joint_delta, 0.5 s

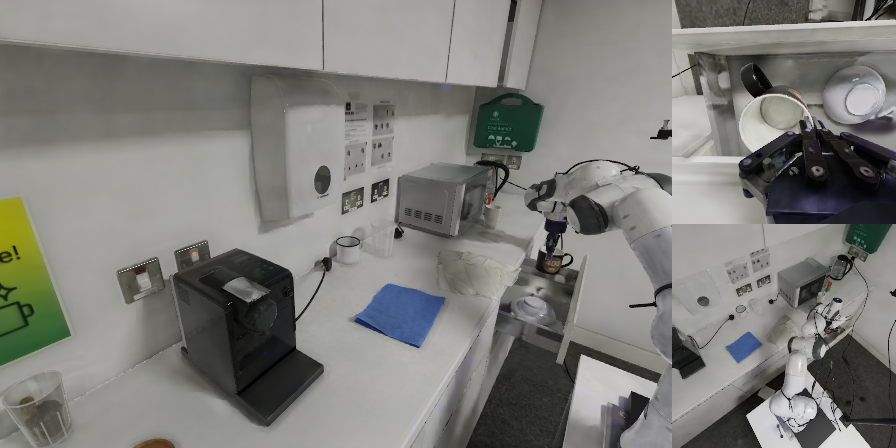R joints -42 53 -32 -70 25 115 -74, 338 -672 -9, -4 -1 -100, -1 100 -1, 5. Camera 226 789 590, 61 -71 -36, -76 -65 0

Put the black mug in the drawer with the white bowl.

R478544539480532573471496
